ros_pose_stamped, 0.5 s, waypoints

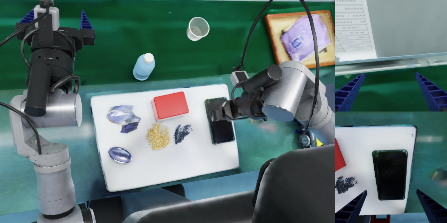R 242 -230 69, 1 0 -100, 2 -100 0, 99. L 532 227 176, 94 -13 -30, -13 -99 3, 103. Camera 168 185 850, 13 -27 -95, -13 -96 26
right_pose: {position: {x: 0.2425, y: -0.2296, z: 0.0691}, orientation: {x: -1.000, y: -0.012, z: -0.003, w: 0.000}}
right_gripper: {position: 0.0992}
left_pose: {position: {x: 0.5317, y: 0.2271, z: 0.1761}, orientation: {x: 0.806, y: -0.043, z: 0.589, w: 0.049}}
left_gripper: {position: 0.1034}

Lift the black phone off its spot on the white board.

right_pose: {position: {x: 0.2351, y: -0.2269, z: 0.0094}, orientation: {x: -1.000, y: -0.017, z: -0.002, w: 0.001}}
right_gripper: {position: 0.0985}
